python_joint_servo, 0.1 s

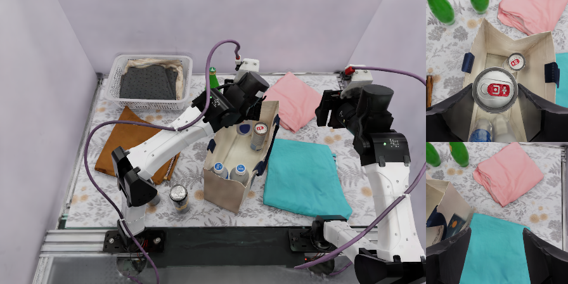R joints 1 57 74 -44 -5 -2, 294 -288 343, 90 9 -44, 10 -99 0, 61. L joints -56 109 121 -55 -31 -30, 328 -51 316, 78 -24 -58, -24 -97 7, 53. Camera -193 39 971, 52 0 -86, 0 -100 -1
right.servo_j([0.015, 0.992, 1.294, -0.760, -0.086, -0.031])
right.gripper.move(0.061)
left.servo_j([-0.982, 1.898, 2.120, -0.962, -0.539, -0.519])
left.gripper.move(0.053)

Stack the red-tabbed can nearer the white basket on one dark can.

right.gripper.move(0.062)
left.servo_j([-1.012, 1.837, 2.242, -1.088, -0.570, -0.619])
left.gripper.move(0.012)
